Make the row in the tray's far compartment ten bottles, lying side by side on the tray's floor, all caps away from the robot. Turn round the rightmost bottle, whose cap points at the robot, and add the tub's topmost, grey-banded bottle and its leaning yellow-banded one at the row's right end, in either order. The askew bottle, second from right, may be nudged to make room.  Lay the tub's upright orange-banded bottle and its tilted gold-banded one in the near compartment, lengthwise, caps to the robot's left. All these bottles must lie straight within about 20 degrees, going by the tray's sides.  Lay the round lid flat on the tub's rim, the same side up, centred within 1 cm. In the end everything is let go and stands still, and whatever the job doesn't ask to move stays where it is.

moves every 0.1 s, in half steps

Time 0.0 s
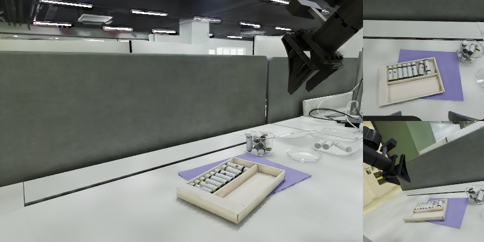C512 R567515385459569559581499558074

R496512510497498499460
R490524519494498496460
R480546536490496491471
R473568552484494487493
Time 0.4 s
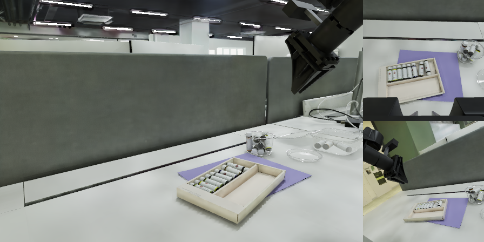C512 R565516387460571558581498558027

R478566546487494488510
R478570546485492489500
R473566545485490489500
R467572557483488490500
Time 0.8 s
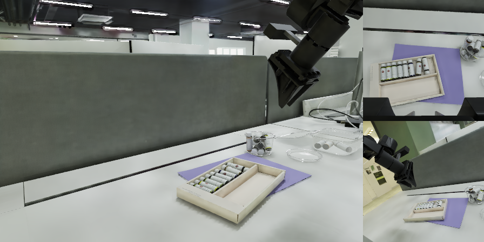C512 R562525395464577553580497560031

R474564543485490491500
R476568538484488492500
R475568540484488492500
R467576552481488490500
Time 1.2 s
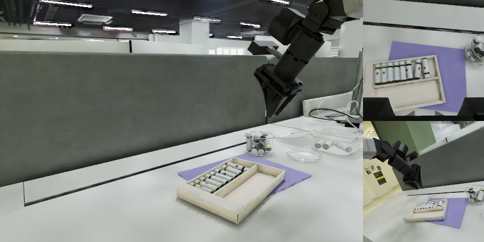C512 R558533403466581548578496563031

R478574537481490490500
R480580532478490489500
R481580533478490487500
R476586542475488486500
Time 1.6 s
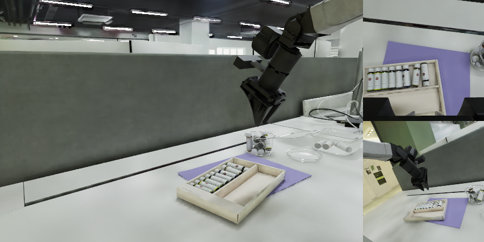C512 R553540411467584543576496565031

R488582524475490486500
R495590515472490483500
R496592512469490482500
R489592522470490484500
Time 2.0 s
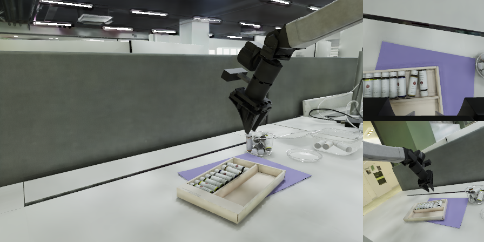C512 R549548420470588538573495568031

R497588510472492485500
R506588493471492486500
R509582485473492487500
R506576489476492488500
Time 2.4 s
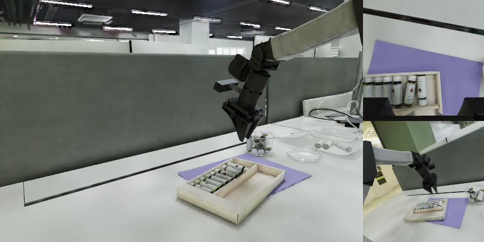C512 R547555424473591533572496570031

R508574488477494490500
R509570485477494490500
R511562480477496492500
R513560480479496491500
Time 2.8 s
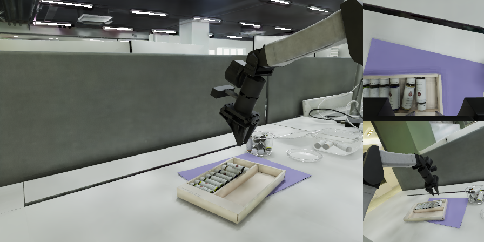C512 R546559425475592530570496571031

R513560478479496491500
R511562480480496493500
R511566480480496493500
R513564478480496493500
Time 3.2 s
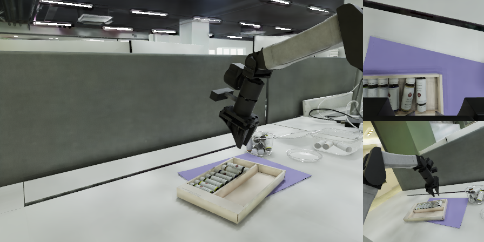C512 R546561425476593529570496571031

R513558478480498493500
R511550480483498494500
R511546480483498494500
R513544478483498494500
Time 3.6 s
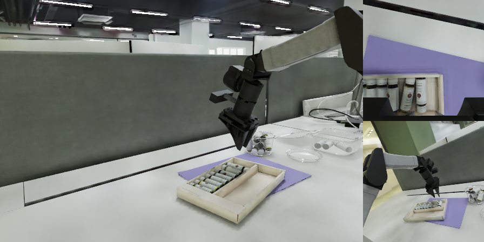C512 R546562425476593528570496572031

R513546478483498494500
R513544478483498494500
R510530483488498496500
R505512491
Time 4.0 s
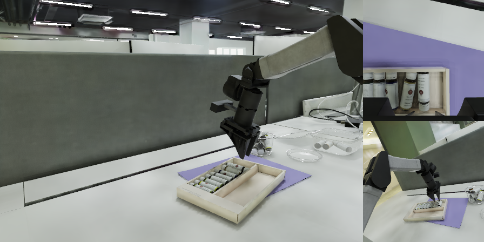C512 R548569422479596520569500572031

R500494500
R497492503
R497492503
R497492503
R499492503
R497492503
R499492503
R497492503
R499492503
R499492503
R499492503
R499494503
R499494503
R499494503
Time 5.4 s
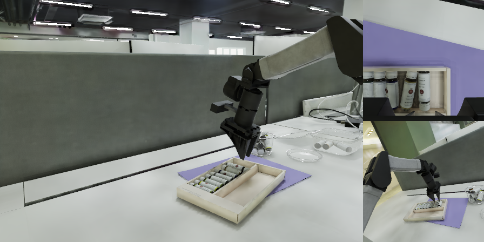C512 R548569422478596520569501572031

R499494503
R499492503
R499492503
R499492503
R498494501
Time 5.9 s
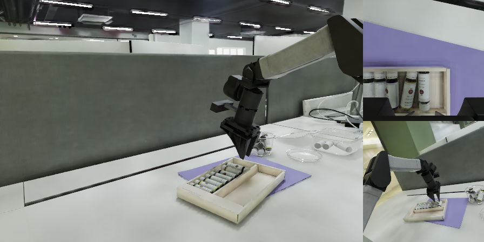C512 R548568422478595520569501572031

hold
hold
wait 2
R496514500
R492528501
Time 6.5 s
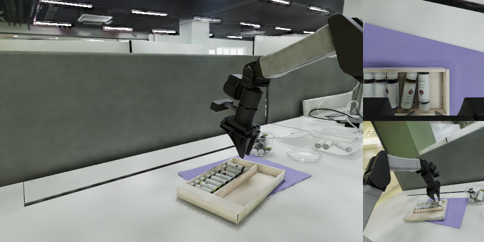C512 R548568423477595521569500572031

R491542504
R493552503
R494560502
R497558497494500496500
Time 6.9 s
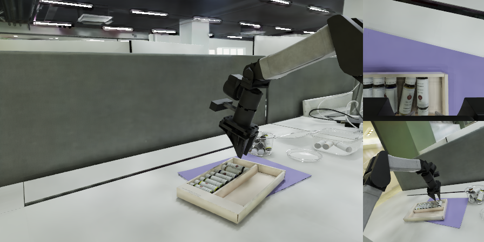C512 R546568425476594524569499572031

R498564494493500494500
R501570491491500495500
R501576491491500493500
R504580488488500492500
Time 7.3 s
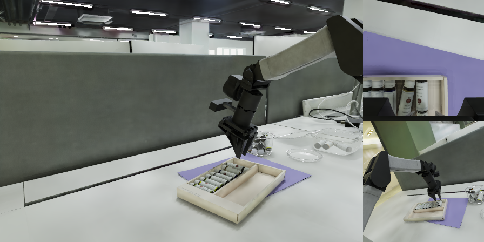C512 R546569425475593525569499572031

R502580488488500492500
R503582486488500492500
R503578486491500493500
R503572486491500493500
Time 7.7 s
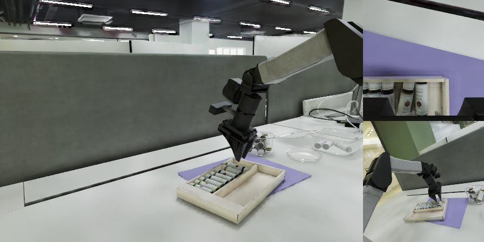C512 R546572426475594525569499572031

R503568486491500493500
R502560488491500493500
R502560488491500493500
R503560486488500492500
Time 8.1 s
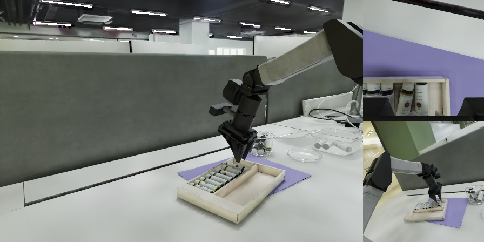C512 R546573426475593525569499572031

R503560486488500492500
R503554486491500493500
R501534491494500496500
R499508498
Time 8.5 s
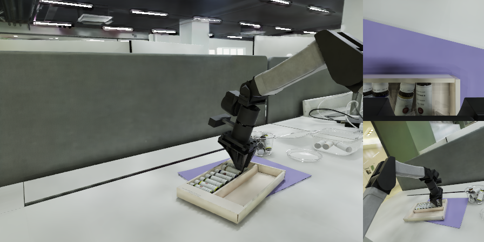C512 R546581423478595520569501573031

R498494501
R499494503
R499494503
R499494503
R499494503
R499494503
R499496503
R499496503
R499496503
R499496503
R499496503
R499496503
R499496503
R499496503
R499496503
R499496503
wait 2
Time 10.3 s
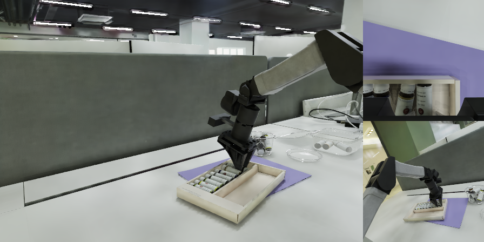C512 R546580424477595521569500573031

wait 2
R502500499500500500493
R502500499500500500493
R502500499500500500487
R502500499500500500487
